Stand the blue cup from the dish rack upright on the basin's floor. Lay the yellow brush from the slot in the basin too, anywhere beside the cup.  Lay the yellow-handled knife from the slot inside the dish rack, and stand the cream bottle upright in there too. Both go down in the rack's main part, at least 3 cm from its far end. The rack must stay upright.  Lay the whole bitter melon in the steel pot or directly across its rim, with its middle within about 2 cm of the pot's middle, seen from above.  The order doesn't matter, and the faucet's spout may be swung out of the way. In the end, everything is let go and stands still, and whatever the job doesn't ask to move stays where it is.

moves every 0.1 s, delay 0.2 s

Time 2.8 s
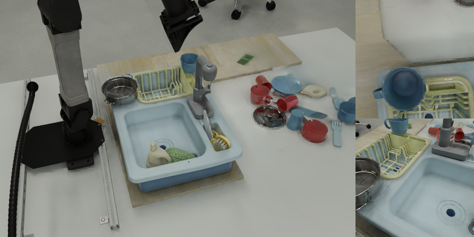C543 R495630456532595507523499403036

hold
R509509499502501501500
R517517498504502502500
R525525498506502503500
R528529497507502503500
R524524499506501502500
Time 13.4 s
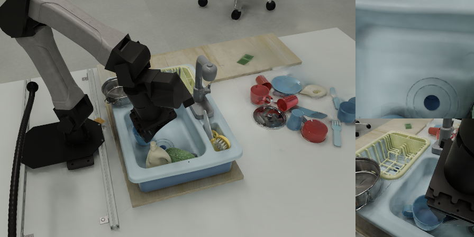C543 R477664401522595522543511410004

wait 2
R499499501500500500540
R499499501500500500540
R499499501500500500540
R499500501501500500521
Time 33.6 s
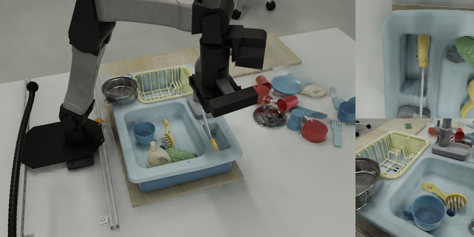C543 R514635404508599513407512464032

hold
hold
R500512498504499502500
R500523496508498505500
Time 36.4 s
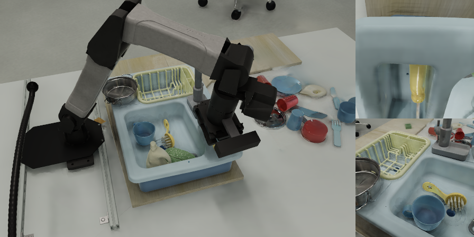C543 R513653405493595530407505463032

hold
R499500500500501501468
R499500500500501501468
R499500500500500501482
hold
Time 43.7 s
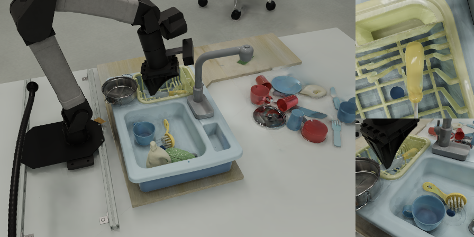C543 R478659441519598500502500400002

R495514499
R495513499
R495510499
R495508499
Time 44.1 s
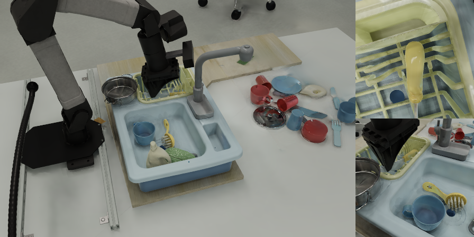C543 R478662441520598501502500400002

R495506499
R495506498
R495506498
R495505498
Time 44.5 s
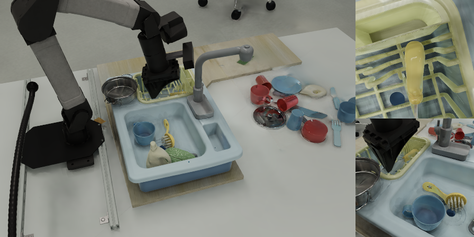C543 R479663441520598501502501400002

R495503498
R496502499
R497501499
R498500499
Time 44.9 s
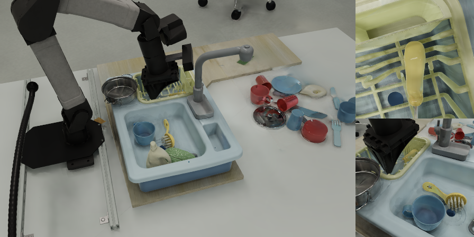C543 R478664441519598501503500400002

hold
hold
hold
hold
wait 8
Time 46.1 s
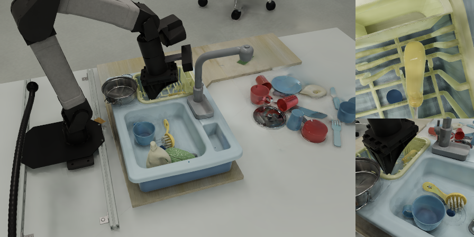C543 R477664441519598500504500400002

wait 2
R501499501500500499523
R501499501500500499523
R501499501500500499519
hold
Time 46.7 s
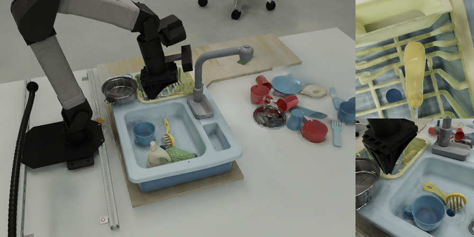C543 R477664441518598500504499400015

hold
hold
hold
hold
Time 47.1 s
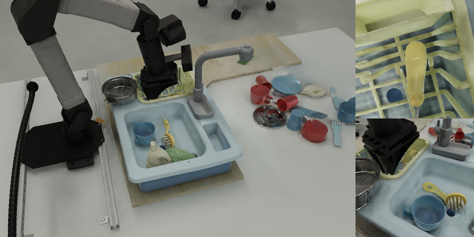C543 R477664441519598500504499400024

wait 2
R500484500
R500469500
R501447497
R503431494
R503437472
R501450451498501502500
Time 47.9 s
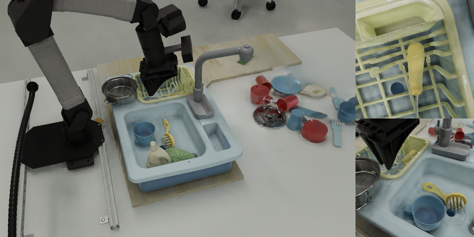C543 R478655441520598501504500400024

R495472441497501504500
R491484447498498505500
R492489455499495503500
R496491470501494502500
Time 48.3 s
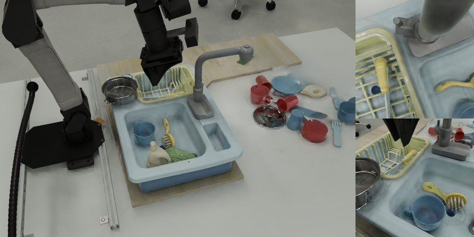C543 R481639427524597498497499400024

R497492471501494500500
R497492469502495499500
R496491461502497498500
R496492470501496498500
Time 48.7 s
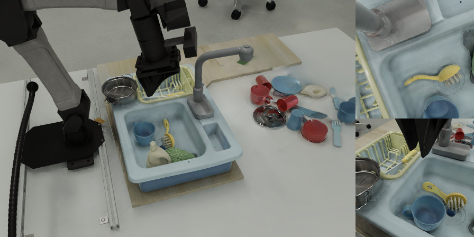C543 R479638415521598498497499400024

R496494471501495499500
R496494469502494498500
R495494461502496498500
R497494470501496498500
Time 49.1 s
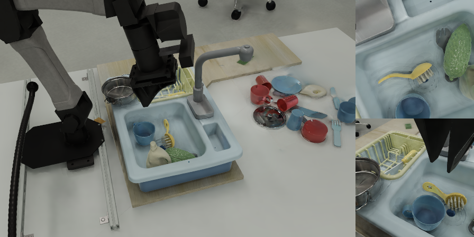C543 R478637403522597498496499400024

R499493474501494497500
R500494477501494497500
R500494474501496498500
R501495477501496498500
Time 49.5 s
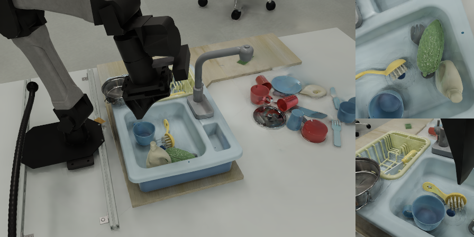C543 R475636393523597498495499400024

R503496482502496499500
R503497487502496499500
R503497489502496499500
R503497491502497499500
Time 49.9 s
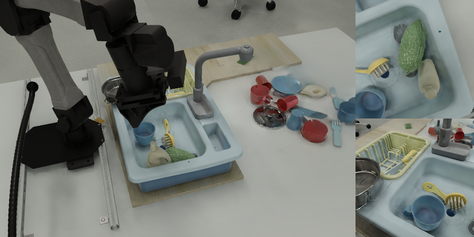C543 R474635386525597498494499400024

R503497490502498499500
R503497490
R503498490
R503498491
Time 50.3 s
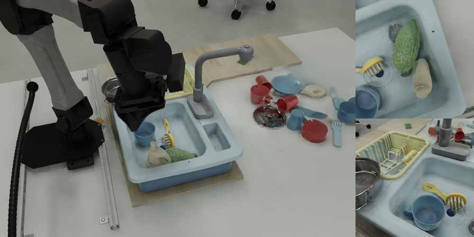C543 R473635382525597499496500400024

R504498494
R504497496
R505497497
R504497498
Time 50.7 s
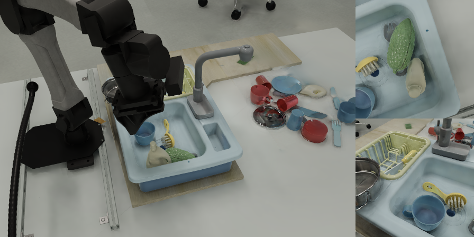C543 R473635380525597499496500400024

R504498498
R504498498
R504498498
R502499499
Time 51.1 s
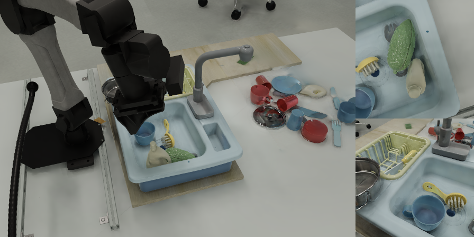C543 R473635380525597499497500400024

hold
hold
hold
hold
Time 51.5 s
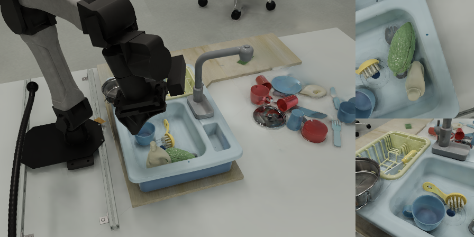C543 R474634380526597501497501400024

R506506500500504500517
R512512500500509500517
R517519500499513499508
R520524499499516499500
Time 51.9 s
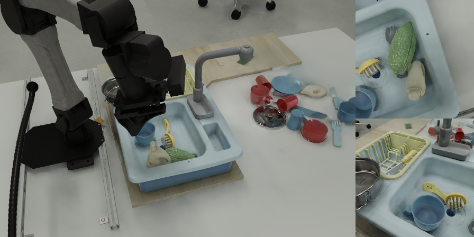C543 R474634380526597501497502400033

R515520498499514500500
R513518496498511500500
R512517496498508499500
R509519497498506500500
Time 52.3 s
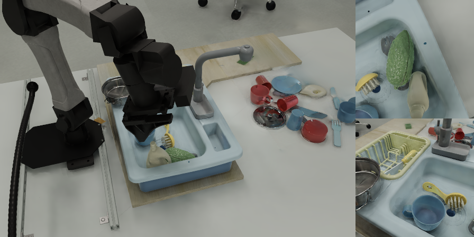C543 R479639381526597499486503401040

R508519498499504500500
R507518498498503500500
R505514498
R505513498
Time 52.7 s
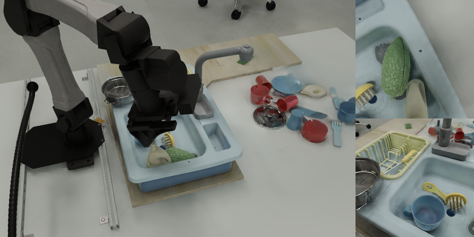C543 R481643380526597498482503402040

R505514498
R504516499
R503516499
R502513499
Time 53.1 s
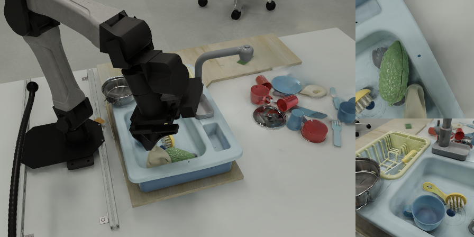C543 R482645379527596497481502402040

R502509499
R502508500
R501508500
R500508500
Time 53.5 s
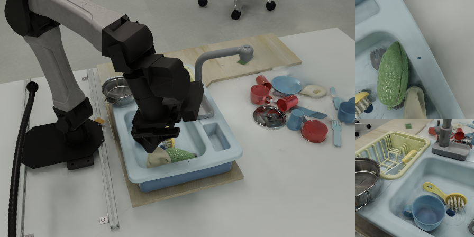C543 R483647379527596497481502402040

R500508500
R500506501
R501503500
hold
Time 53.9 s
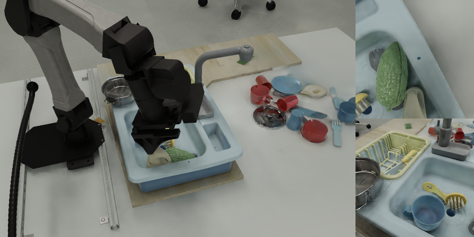C543 R483648379526596496481501402040

hold
hold
hold
hold
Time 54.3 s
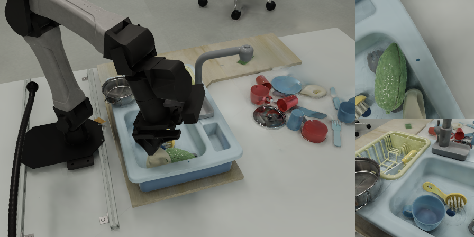C543 R483649379526596495480501402040

R499501501501500500492
R499501501501500500492
R499500500501500500483
R500500500500500500483
R500499500500500500484
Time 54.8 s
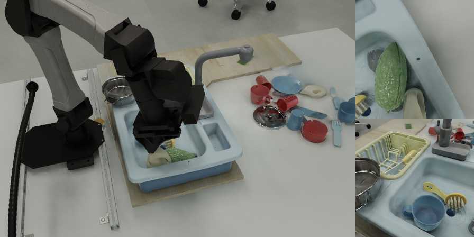C543 R483649379526597495480501402027

R500499500500500500489
R500499500500500500489
R500499500500500500490
R500499500500500500494
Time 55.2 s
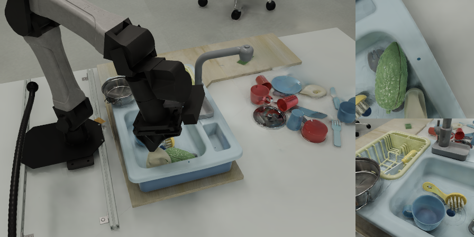C543 R483649379526597496480501402015

R500499500500500500494
R500499500500500500494
hold
hold
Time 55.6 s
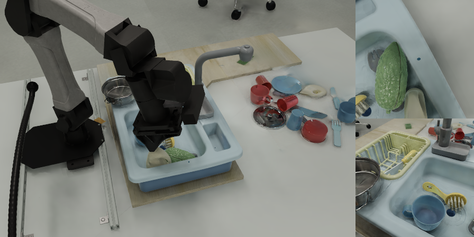C543 R483649379526597496480501402015

hold
R500485501
R500470502
R501452504
R501443506
R498449524501497502490
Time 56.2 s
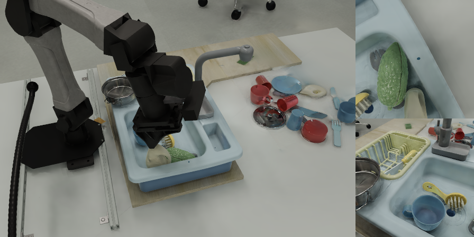C543 R484644379526596495480501402015

R494459541502494504490
R490478552503493506490
R489489552503494506490
R489494547502495504490
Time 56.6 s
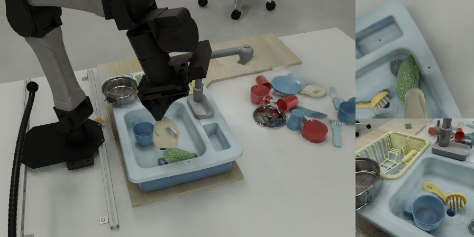C543 R487628383530595494484499401015

R491493532
R492493531499498499490
R493493533499498499490
R494494541499496499490
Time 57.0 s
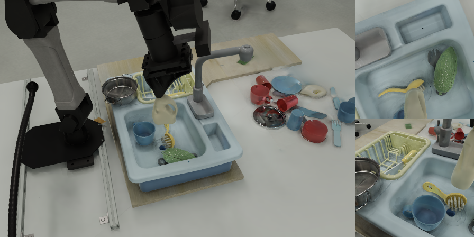C543 R486626401525597501496502400015

R494496531
R492496530500499499490
R491496531499498499490
R490496539499496499490
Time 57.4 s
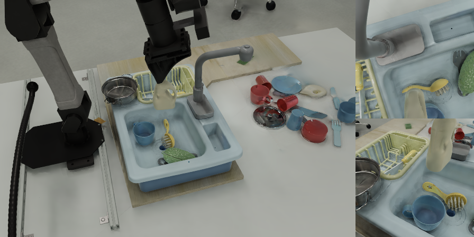C543 R486626413525597502503501400015

R491496530
R491496527500499499490
R490496529500498498490
R489497538500496498490
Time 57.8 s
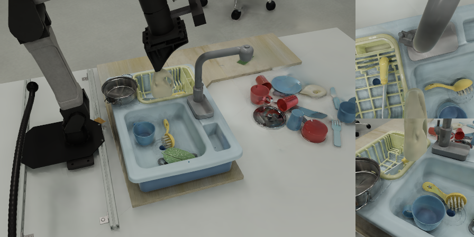C543 R484626425524597503511500401015

R492497530500497498490
R493498528500498499490
R495500530500498499490
R493501539500496499490
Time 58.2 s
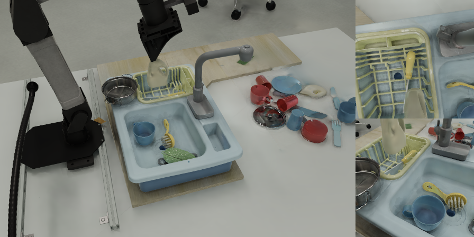C543 R480626437524597505519500402015

R495499531501497498490
R499508521
R502515512501502497490
R503522511501501497490
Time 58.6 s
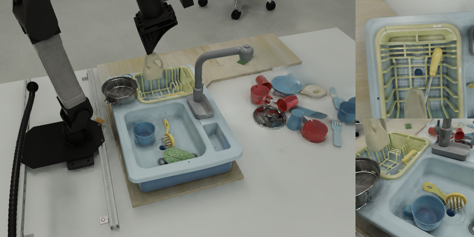C543 R477627447522597505526499403015

R501522511501500497490
R504516510502500496490
R505511508503501495490
R506509505503501495490
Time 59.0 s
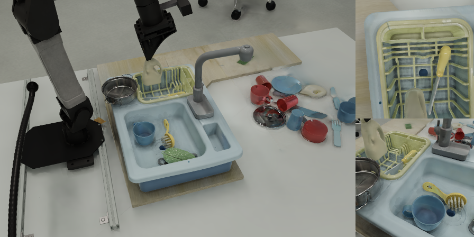C543 R476634450521598503525498403015

R504508503503501496490
R504506503502501496490
R503505502503500496490
R503505502503500496490
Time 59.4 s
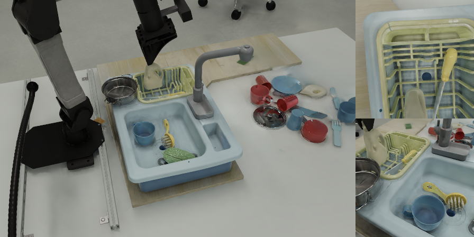C543 R476639451521598503525498403015

R502504501502500496490
R502501502502500496490
R503498502502500496490
R502497501502500496490
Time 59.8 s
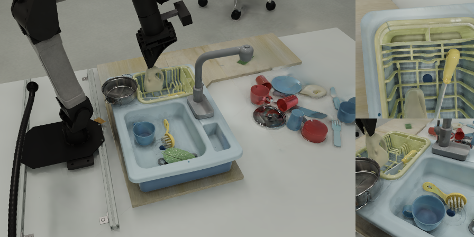C543 R476641451522598504525498403015

R501497501502500497490
R501497500502500497490
R501498500502500497490
hold
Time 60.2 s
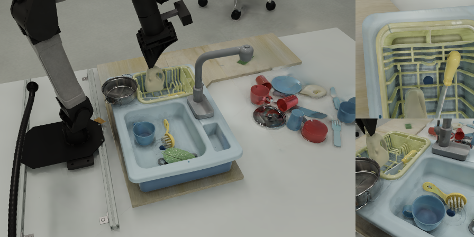C543 R477641451523597504525498403015

hold
hold
hold
hold
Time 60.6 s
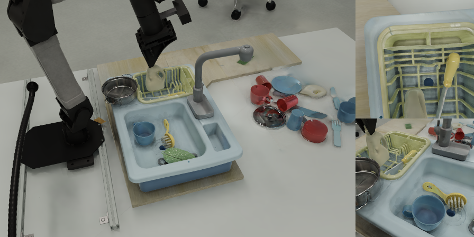C543 R477640451525597506525499403015

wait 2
R500504500
R500509501
R500508501
R501507502
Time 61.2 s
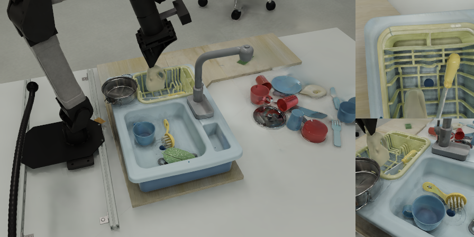C543 R477641451525597506525499403015

R502506503
R502507503
R502508503
R502507503
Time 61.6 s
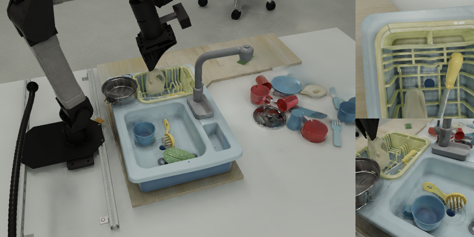C543 R477644451525597505525499403015

R503507503
R502505502
R502503502
R502501502
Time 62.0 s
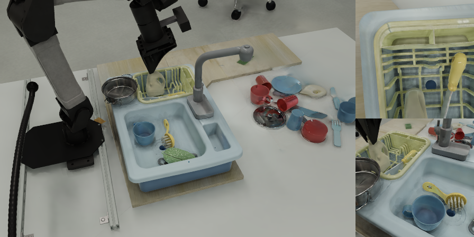C543 R477646452525597506525499403015

hold
hold
hold
R500501501500501501540
